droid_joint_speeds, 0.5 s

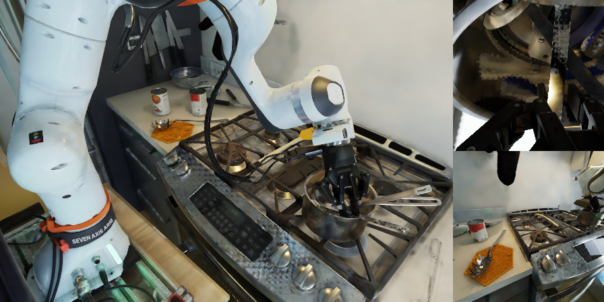R joints -20 25 -13 -116 -45 132 123, 434 -422 124, -32 -53 -78, 86 -51 0, 30. Camera -83 -522 629, 58 57 -58, 69 -73 -2

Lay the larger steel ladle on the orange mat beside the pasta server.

[0.00, 0.00, 0.00, 0.00, 0.00, 0.00, 0.00, 0.67]
